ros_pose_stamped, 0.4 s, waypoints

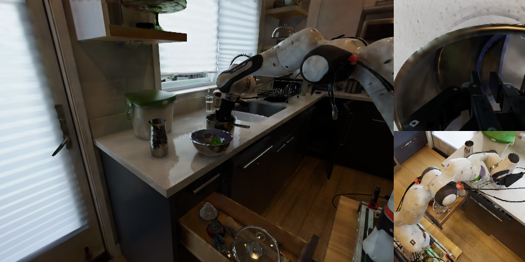R 741 -183 44, 20 9 -97, -95 27 -17, 19. Camera 158 654 417, 63 -69 -36, -74 -67 0
pose: {position: {x: 0.7409, y: -0.1827, z: 0.0441}, orientation: {x: -0.603, y: 0.790, z: -0.024, w: 0.110}}
gripper: {position: 0.0194}

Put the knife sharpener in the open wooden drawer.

pose: {position: {x: 0.7495, y: -0.1851, z: 0.0249}, orientation: {x: -0.605, y: 0.789, z: -0.032, w: 0.104}}
